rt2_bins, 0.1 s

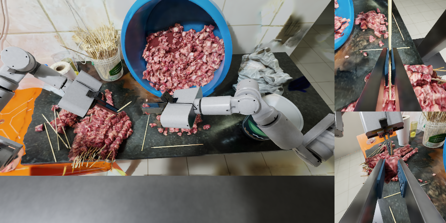R 389 69 247, 26 87 -41, 92 -36 -18, 17. L 430 216 167, -12 -74 -66, -98 18 -1, 3. Base. Head 0 56. Camera 61 2 710, 56 0 -83, 0 -100 0

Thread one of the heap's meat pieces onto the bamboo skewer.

0 128 131 130 129 128 128 250 128 128 128 128 128 128 255 128 128 128 128 128
